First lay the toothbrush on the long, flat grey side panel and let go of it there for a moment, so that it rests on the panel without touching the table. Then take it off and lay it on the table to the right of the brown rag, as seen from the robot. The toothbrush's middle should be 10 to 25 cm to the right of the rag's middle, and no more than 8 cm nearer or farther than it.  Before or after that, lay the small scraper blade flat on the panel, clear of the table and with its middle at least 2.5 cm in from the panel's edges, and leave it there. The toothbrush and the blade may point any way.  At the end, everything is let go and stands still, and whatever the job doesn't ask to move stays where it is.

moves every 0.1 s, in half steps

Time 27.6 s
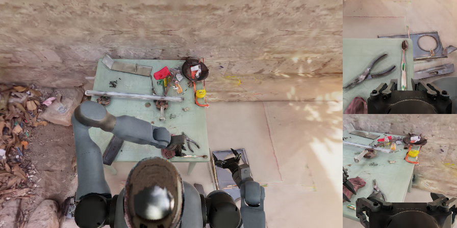C563 R572777339478557579596499527103e572733190 L527805342547588500500500400030e418685344

hold
hold
hold
hold
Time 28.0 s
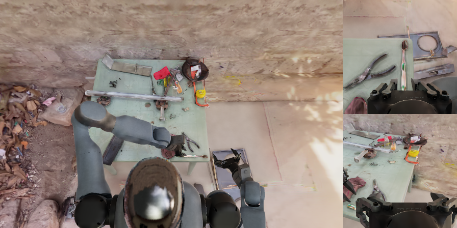C563 R572777339478557579596499527103e572733190 L527805342547588500500500400030e418685344

done
